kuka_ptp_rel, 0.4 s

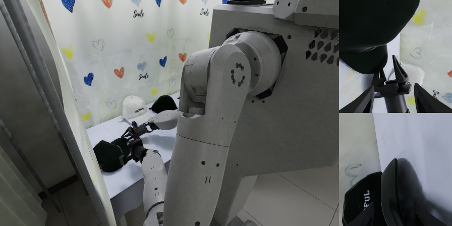R joints -31 2 50 36 -95 -33 15, 620 222 43, 31 89 -34, -12 -32 -94, 49. L joints -22 31 -21 -105 119 -30 2, 466 252 117, 95 9 -30, 30 1 95, 48. Torso joints -186. Base. Camera -228 519 826, 65 -51 -56, -61 -79 0

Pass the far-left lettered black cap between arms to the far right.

R: PTP_REL {A1 0.80, A2 -2.17, A3 0.42, A4 3.99, A5 0.58, A6 0.32, A7 9.23}
R: GRIP(0.0)
L: GRIP(49.3)
